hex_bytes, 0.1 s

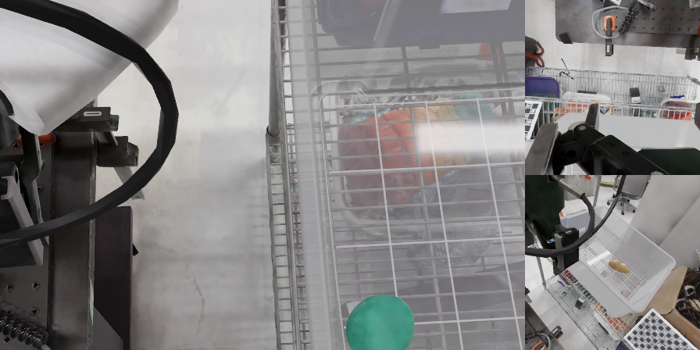R -124 391 163, -7 100 -6, -12 5 99, 88. Camera 814, 0 93 37, 100 0 0

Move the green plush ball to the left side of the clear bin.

6F77E78327F8835803000
